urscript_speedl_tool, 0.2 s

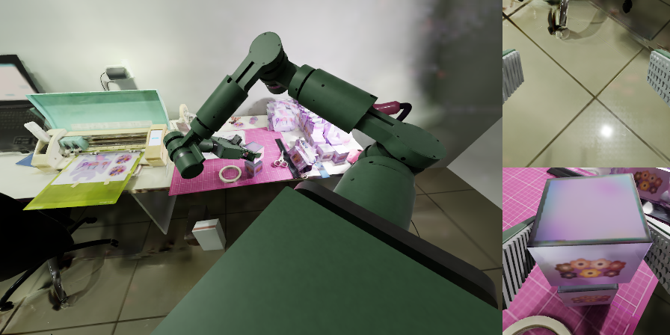R 2 455 559, 58 57 58, 71 0 -71, 64. L -700 795 -26, -56 69 45, 65 3 76, 85. Base. Head -49 46. Camera 581, -1 70 71, 100 1 0

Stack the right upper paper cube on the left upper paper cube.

speedl(in_tool([-0.016, 0.001, 0.011, 0.00, 0.00, 0.02]), a=5) # right
rq_move(58) # right
speedl(in_tool([0.000, 0.000, 0.000, 0.00, 0.00, 0.00]), a=5) # left
rq_move(0) # left
set_base([0.000, 0.000, 0.00])
set_head([0.00, 0.00])
